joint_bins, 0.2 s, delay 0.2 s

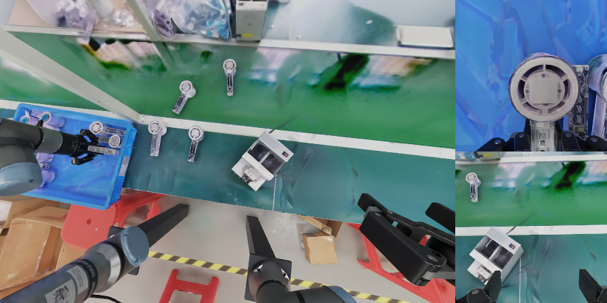R joints -71 -54 -112 -77 82 16, 379 -352 418, 47 1 -88, 1 -100 0, 88. L joints -50 -92 -130 -49 90 -50, 395 456 63, 0 -1 -100, 100 -1 0, 26. Camera 387 -126 654, 13 8 -99, 15 -99 -7

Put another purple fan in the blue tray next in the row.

128 128 128 128 128 128 255 128 124 127 133 128 128 1
